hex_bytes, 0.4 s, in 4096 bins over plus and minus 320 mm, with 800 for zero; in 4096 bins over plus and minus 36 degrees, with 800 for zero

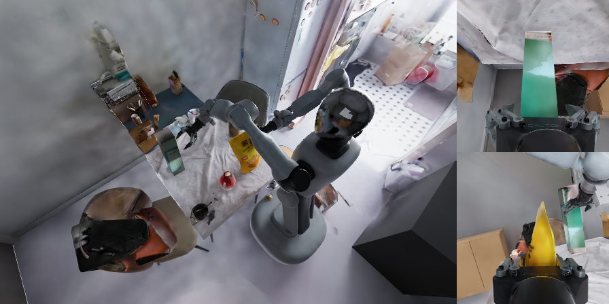R 131 996 727, -82 9 -57, -54 22 81, 41. L -283 979 687, -69 50 -52, 59 -1 -81, 94. Camera 1201, 0 84 54, 100 0 0

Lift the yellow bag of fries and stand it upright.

7F67EA7F58028077C9FFF8008008008008008000F6
